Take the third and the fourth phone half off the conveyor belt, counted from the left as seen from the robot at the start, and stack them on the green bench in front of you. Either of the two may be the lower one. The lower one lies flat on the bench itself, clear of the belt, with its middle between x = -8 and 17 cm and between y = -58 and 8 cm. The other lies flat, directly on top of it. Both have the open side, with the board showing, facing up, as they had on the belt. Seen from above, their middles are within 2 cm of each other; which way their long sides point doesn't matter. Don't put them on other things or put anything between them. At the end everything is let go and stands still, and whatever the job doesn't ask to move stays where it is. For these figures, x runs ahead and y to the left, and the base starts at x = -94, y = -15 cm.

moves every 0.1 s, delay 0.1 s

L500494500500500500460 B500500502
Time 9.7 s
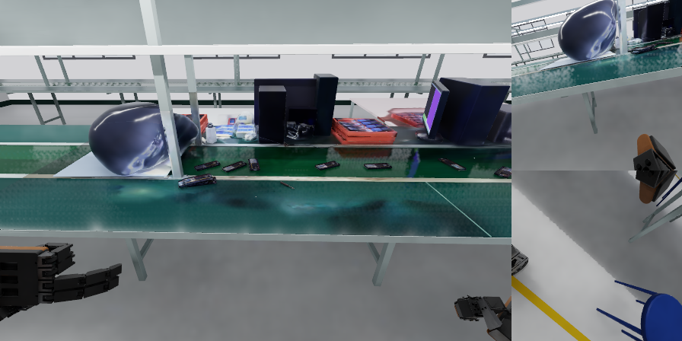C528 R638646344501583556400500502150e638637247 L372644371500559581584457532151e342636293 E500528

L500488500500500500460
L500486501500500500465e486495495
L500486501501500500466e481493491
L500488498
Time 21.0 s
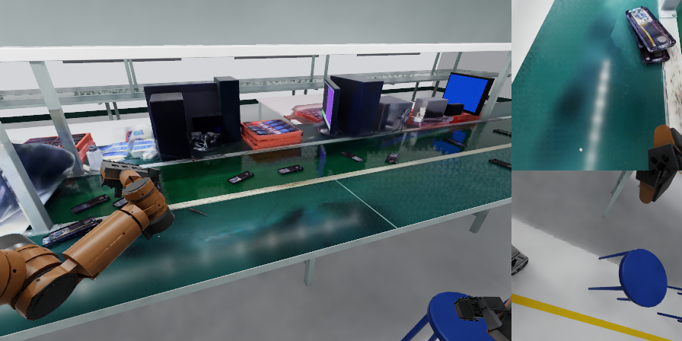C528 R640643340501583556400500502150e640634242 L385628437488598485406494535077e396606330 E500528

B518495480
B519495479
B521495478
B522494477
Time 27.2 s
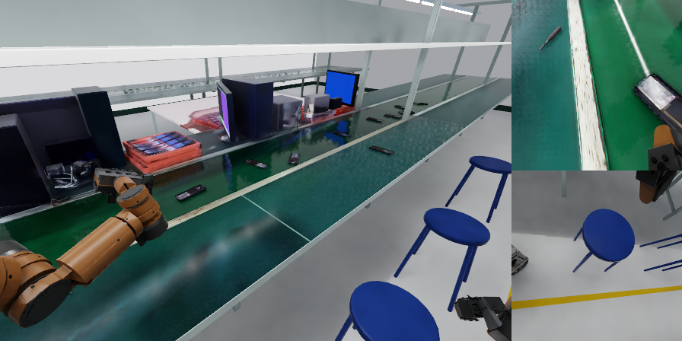C528 R640645340502583556400500503150e639636243 L380636438489598485406494532077e392612330 E500528

L495509499499499501500
L495509499
L496507499
L496507499
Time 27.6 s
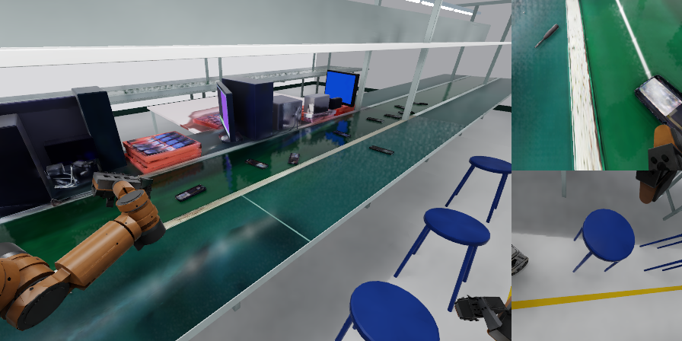C528 R640645340502583556400500503150e639636243 L377640437489598484405494531077e391613330 E500528

L498506500500499500500
L498506500
L499506500
L499506499
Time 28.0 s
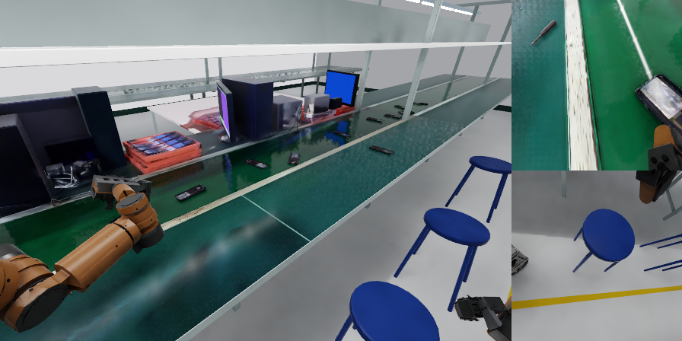C528 R640645340502583556400500503150e639636243 L376643437489598484405494530077e390614329 E500528

L498505499
L498504500
L499504500
L500504500
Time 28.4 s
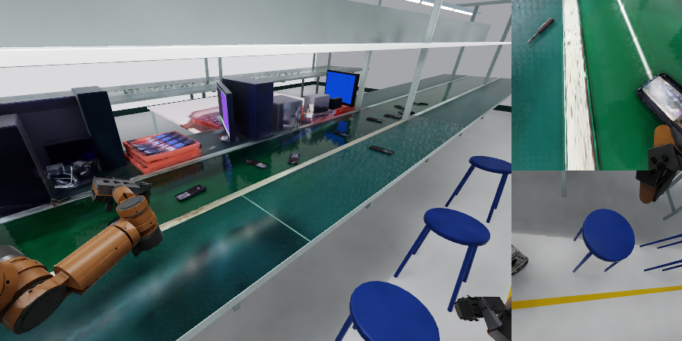C528 R640645340502583556400500503150e639636243 L375645437489598484405494530077e390614329 E500528

L500504500
L500503500
L500503500
L500503500
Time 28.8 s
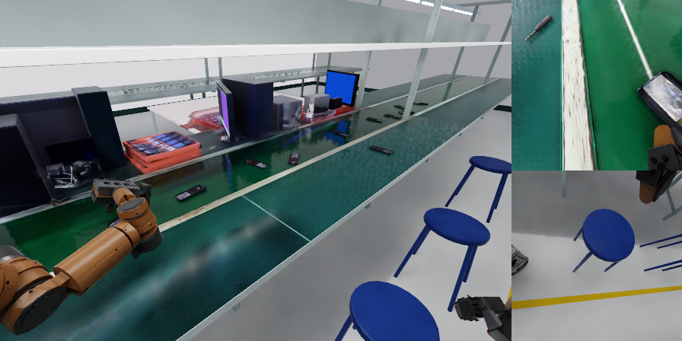C528 R640645340502583556400500503150e639636243 L375646437489598484405494530077e389614329 E500528

L500503499
L500502499
L500502500
L500502500
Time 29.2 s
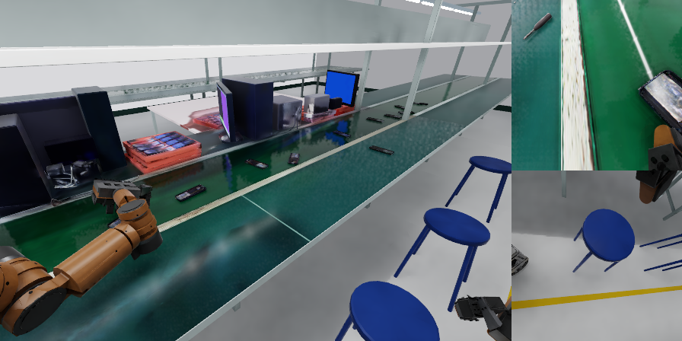C528 R640645340502583556400500503150e639636243 L375647437489598484405494530077e389615328 E500528

L500502500
L500503500
L500503500
hold
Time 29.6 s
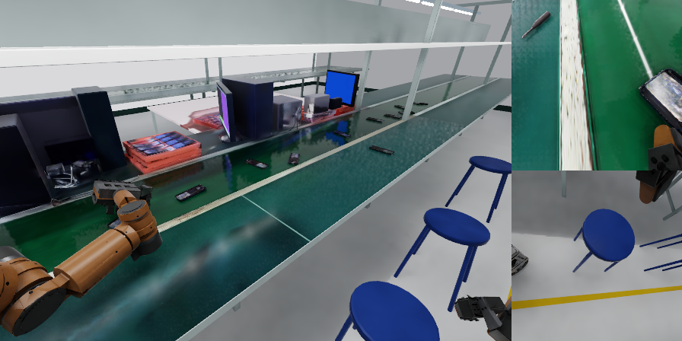C528 R640645340502583556400500503150e639636243 L375648437489598484405494530077e389615328 E500528

L500502500
L500503500
hold
hold
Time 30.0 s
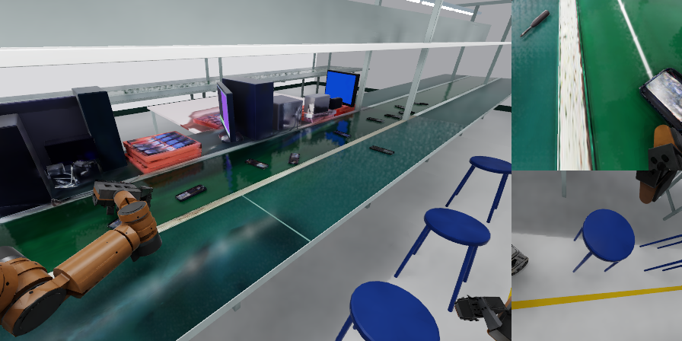C528 R640645340502583556400500503150e639636243 L375649437489598484405494530077e389615328 E500528

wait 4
L500502499
L500502499
hold
hold
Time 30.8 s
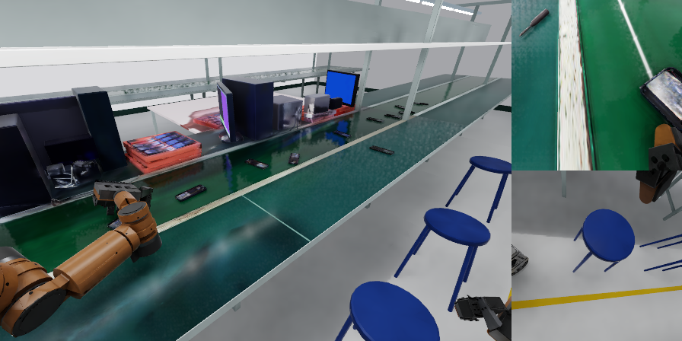C528 R640645340502583556400500503150e639636243 L375649437489598484405494530077e389615328 E500528

hold
hold
hold
L501502501500500500472
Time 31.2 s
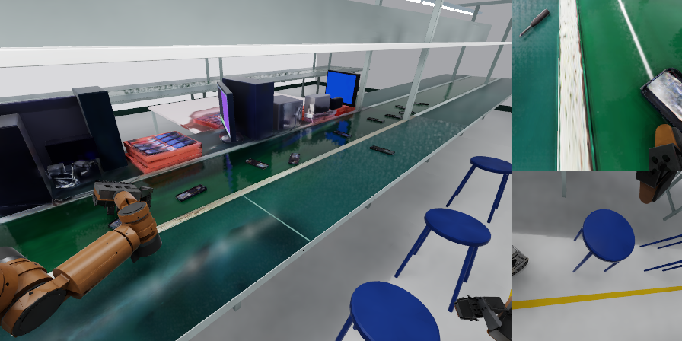C528 R640645340502583556400500503150e639636243 L375649437489598484405494530077e389615328 E500528

L503502502500500500472
L502501501
hold
hold
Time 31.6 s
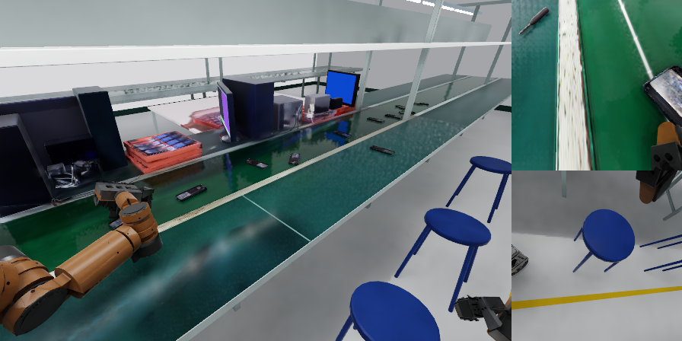C528 R640645340502583556400500503150e639636243 L376650437489598484405494530050e390614328 E500528

hold
L500494500
L500488500
L500486501
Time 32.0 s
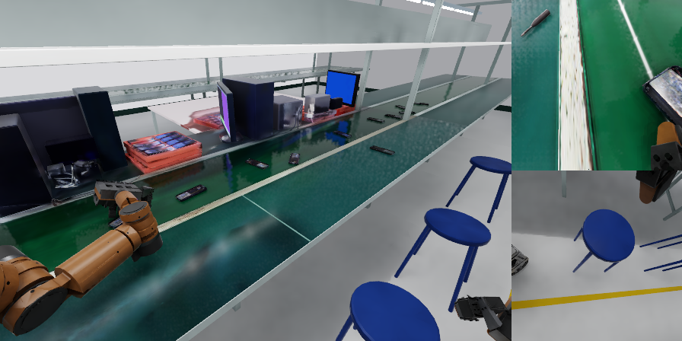C528 R640645340502583556400500503150e639636243 L376648437488598484405494530050e390614328 E500528

L500486500
L500486500
L500486501
L500488501
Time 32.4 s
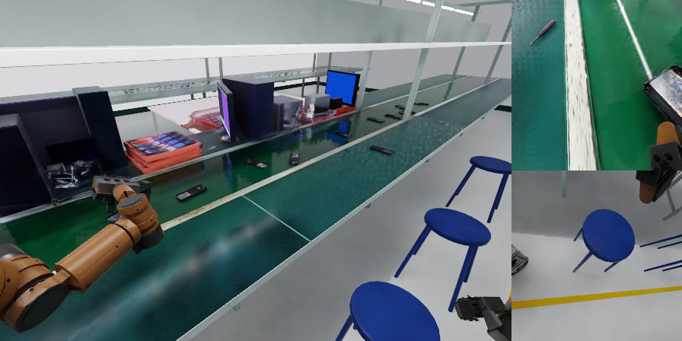C528 R640645340502583556400500503150e639636243 L376642437489598484405494530050e390613329 E500528

L500494500
hold
hold
hold
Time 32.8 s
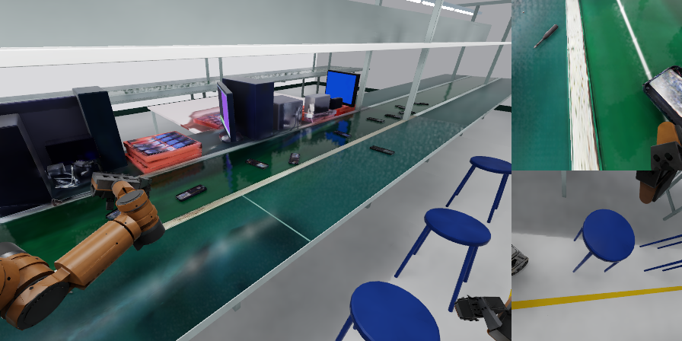C528 R640645340502583556400500503150e639636243 L376640437489598484405494530050e391613330 E500528

hold
L504499497e501501499
L513498489501500501500e502504496
L525497477501500503500e503508491
L536497465501501504500e504511487
L545499456502502503500e504513484
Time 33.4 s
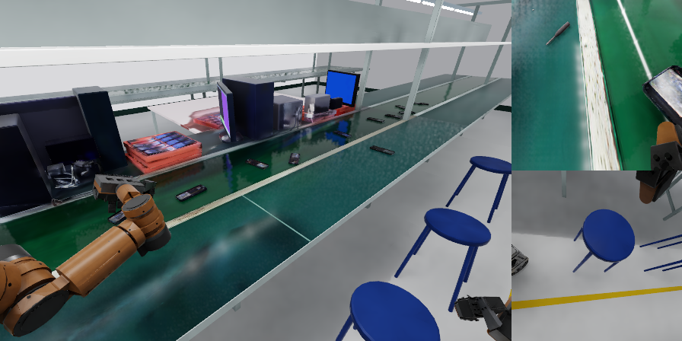C528 R640645340502583556400500503150e639636243 L384639430486598485405491530050e391615327 E500528

L548502446e504514483
L547504438500502500500e503513482
L544506436500504498500e502513482
L537508437499504497500e501512483
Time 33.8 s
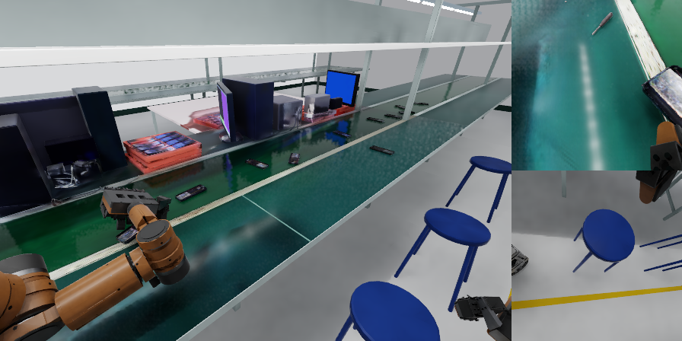C528 R640645340502583556400500503150e639636243 L403639405484598487406489532050e393621320 E500528

L528508443498503497500e502509486
L519506456498502498500e502506490
L511504474e501504494
L505502491e500502497
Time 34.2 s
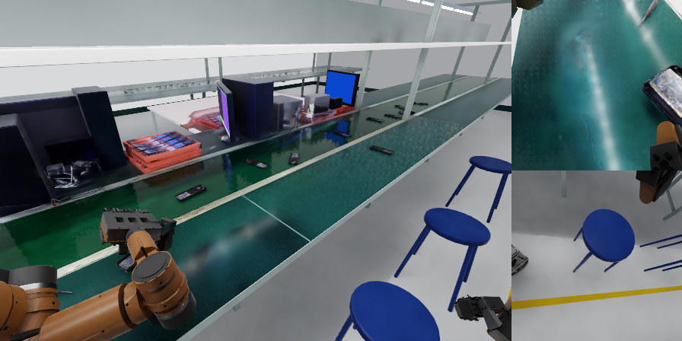C528 R640645340502583556400500503150e639636243 L413642383487598485407493535049e393624314 E500528

L501501498
hold
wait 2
L500502500
L500504500
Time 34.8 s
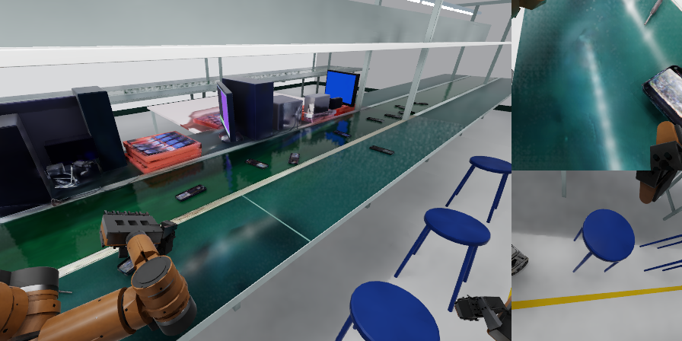C528 R640645340502583556400500503150e639636243 L414643382487598485407493535049e393625314 E500528

L500505500
L500504500
L500504500
L500504500
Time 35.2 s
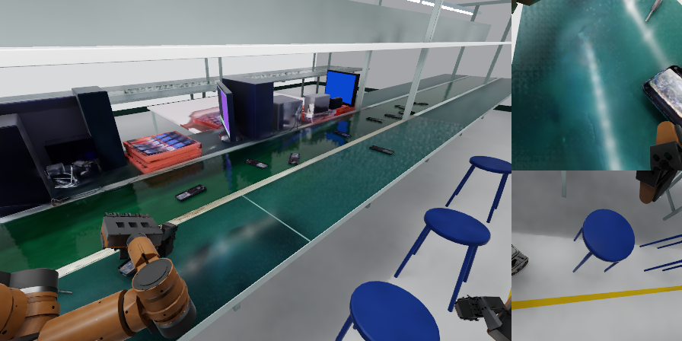C528 R640645340502583556400500503150e639636243 L414645382487598485407493535049e393625313 E500528

L500503500
L500502500
L500502500
L500502500
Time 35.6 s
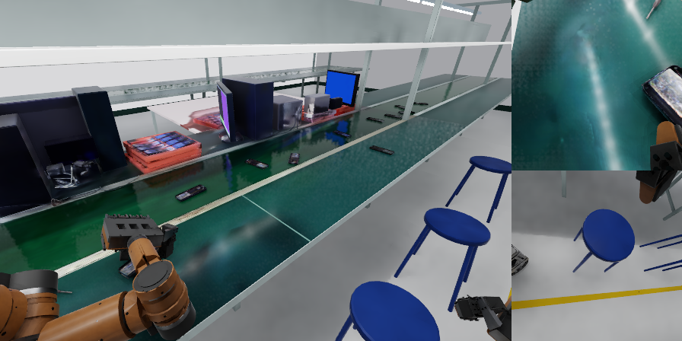C528 R640645340502583556400500503150e639636243 L414646382487598485407493535049e393626313 E500528

L500503500
L500503500
L500502500
L500502500
